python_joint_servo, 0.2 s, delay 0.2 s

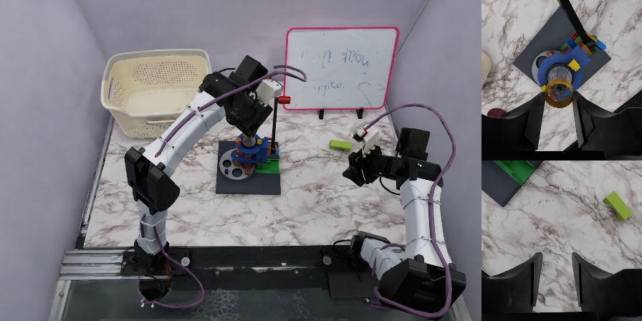R joints -16 55 49 -52 -38 -45, 232 -283 177, 58 47 -67, 64 -77 1, 41. L joints -41 111 121 -69 4 5, 332 20 242, 33 -36 -87, -73 -69 1, 38. Camera -168 55 940, 49 -1 -87, -1 -100 1
right.servo_j([-0.278, 0.956, 0.860, -0.901, -0.663, -0.780])
right.gripper.move(0.041)
left.servo_j([-0.724, 1.940, 2.103, -1.212, 0.071, 0.088])
left.gripper.move(0.038)

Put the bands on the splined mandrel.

right.gripper.move(0.042)
left.servo_j([-0.725, 1.920, 2.006, -1.126, 0.081, 0.108])
left.gripper.move(0.035)
